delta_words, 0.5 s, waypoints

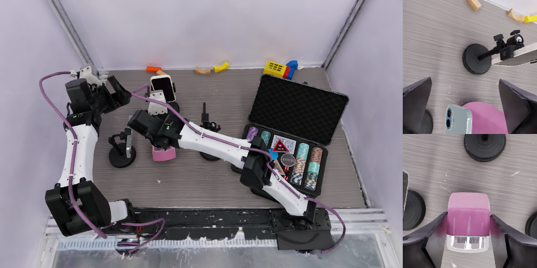R -176 776 478, -20 59 78, 98 7 20, 52. L -320 712 561, 11 46 88, 91 -39 9, 86. Camera 965, -3 87 50, 100 3 0

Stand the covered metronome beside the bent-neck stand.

R right 14 down 21 away 5 tipaway 1 cw 4 tipright 5 close 41 L right 1 down 3 tipnear 1 open 1
